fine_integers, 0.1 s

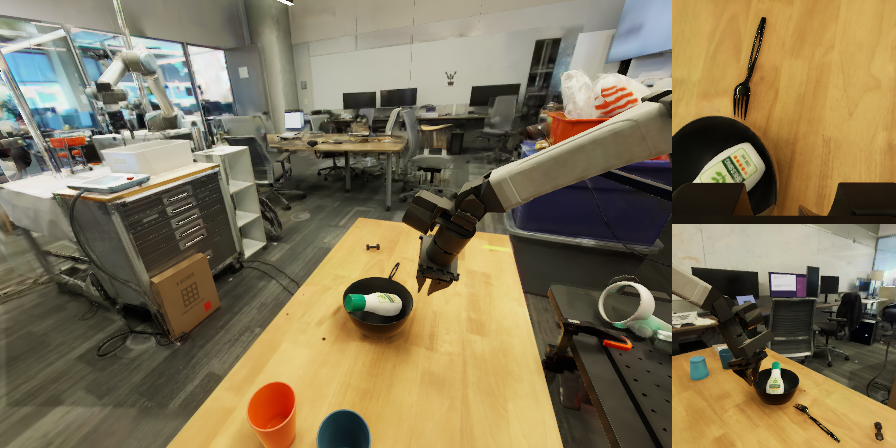R 493 -81 112, 28 -40 -87, -96 -19 -22, 19. Camera 445 433 519, 41 -81 -43, -90 -42 -6
49273,-8098,11202,22076,-19181,7457,1932

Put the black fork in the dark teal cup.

50295,-11643,10148,20859,-18448,9120,1939
